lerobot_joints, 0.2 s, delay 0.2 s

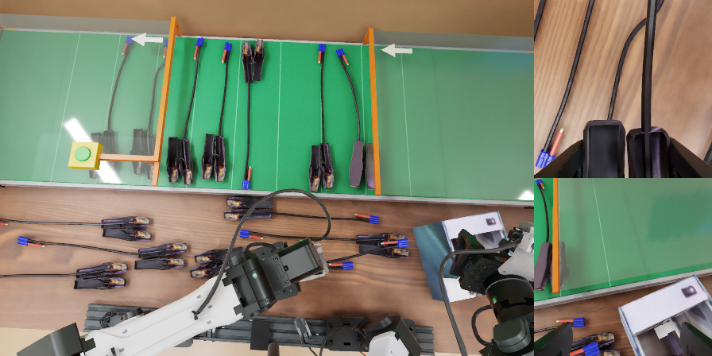R joints -56 47 61 -62 -32 -31, 193 -370 281, 75 -16 -64, -21 -98 0, 66. L joints -64 89 61 -46 0 8, 141 -44 107, 10 -25 -96, -95 -31 -2, 49. Camera 145 3 858, 25 -1 -97, 3 -100 2
{"right_j1.pos": -55.6, "right_j2.pos": 47.4, "right_j3.pos": 60.8, "right_j4.pos": -62.3, "right_j5.pos": -31.8, "right_j6.pos": -31.4, "right_grip.pos": 70, "left_j1.pos": -64.2, "left_j2.pos": 88.7, "left_j3.pos": 60.6, "left_j4.pos": -46.4, "left_j5.pos": 0.4, "left_j6.pos": 8.1, "left_grip.pos": 52}

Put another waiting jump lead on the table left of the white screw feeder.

{"right_j1.pos": -55.6, "right_j2.pos": 47.4, "right_j3.pos": 60.8, "right_j4.pos": -62.3, "right_j5.pos": -31.8, "right_j6.pos": -31.4, "right_grip.pos": 70, "left_j1.pos": -67.6, "left_j2.pos": 87.7, "left_j3.pos": 49.6, "left_j4.pos": -34.9, "left_j5.pos": 3.8, "left_j6.pos": 13.8, "left_grip.pos": 32}
